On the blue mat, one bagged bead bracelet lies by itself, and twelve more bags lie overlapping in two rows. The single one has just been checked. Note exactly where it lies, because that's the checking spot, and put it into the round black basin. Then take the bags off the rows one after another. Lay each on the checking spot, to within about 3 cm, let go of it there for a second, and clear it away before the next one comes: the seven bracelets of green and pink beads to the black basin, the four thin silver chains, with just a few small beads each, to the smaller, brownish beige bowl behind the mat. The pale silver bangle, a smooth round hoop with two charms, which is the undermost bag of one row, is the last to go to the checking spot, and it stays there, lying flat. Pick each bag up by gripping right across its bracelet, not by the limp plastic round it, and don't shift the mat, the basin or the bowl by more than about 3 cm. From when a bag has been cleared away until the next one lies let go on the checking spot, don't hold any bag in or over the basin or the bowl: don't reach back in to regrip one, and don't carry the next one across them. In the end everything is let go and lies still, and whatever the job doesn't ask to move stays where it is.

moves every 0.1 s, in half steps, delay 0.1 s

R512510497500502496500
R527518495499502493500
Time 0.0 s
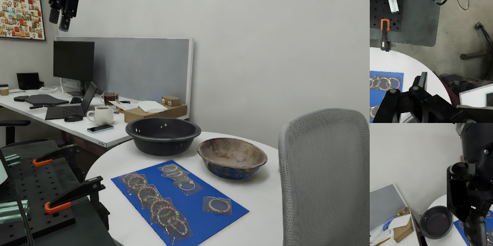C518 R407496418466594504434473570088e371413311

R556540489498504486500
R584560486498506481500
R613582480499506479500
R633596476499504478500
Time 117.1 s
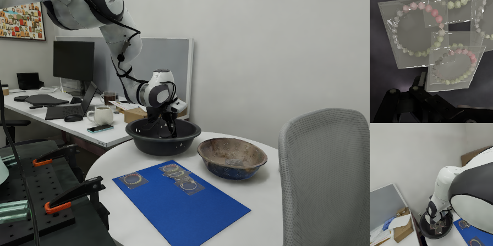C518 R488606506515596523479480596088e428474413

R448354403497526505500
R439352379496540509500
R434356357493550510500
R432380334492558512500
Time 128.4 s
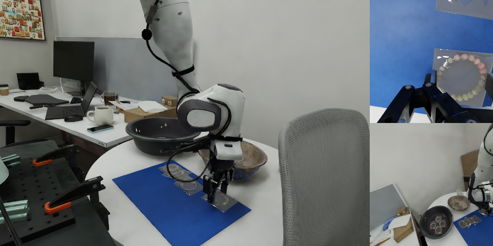C518 R527609399500600501568499574065e456455385

R417356612500486496490
R409362614501480494490
R406376613500474491490
R407386609500470491490
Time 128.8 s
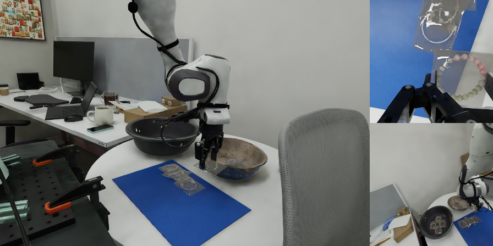C518 R517591421503600505559494581065e444443389

R407404611501466489490
R406420613501464487490
R403442618502462486490
R401460622503460484490
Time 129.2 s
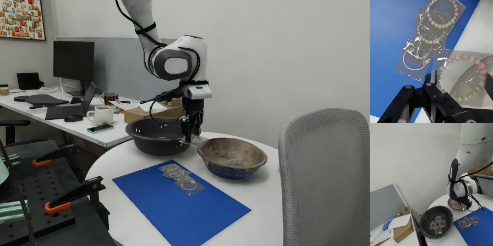C518 R506581439505600508543491590065e433435392

R403474629504458482490
R404484632505458480490
R410492637507458481490
R416498644509458480490
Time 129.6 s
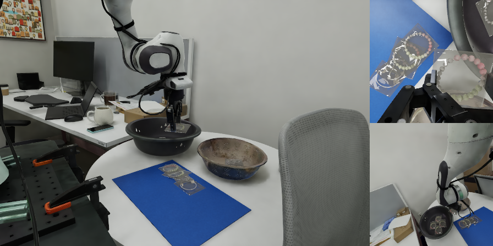C518 R487578463509599512518486597065e424435397

R429520648509458480490
R440540653509458480490
R455570653507462481490
R467592652507464481490
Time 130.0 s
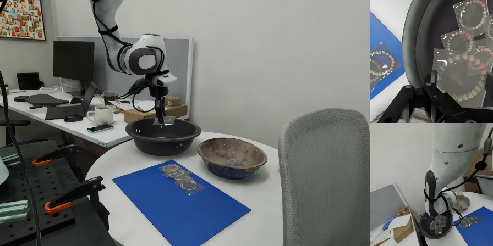C518 R474580484511598518497482598065e419442404

R479610649508466484490
R487620646508468484490
R497616631507478485490
R503608621506488487490
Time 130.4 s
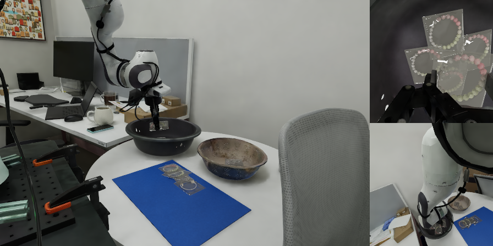C518 R469593501512597521483481597065e418456412

R506590596504494491490
R508574577503498493490
R512552554503500495490
R515536538501500494490
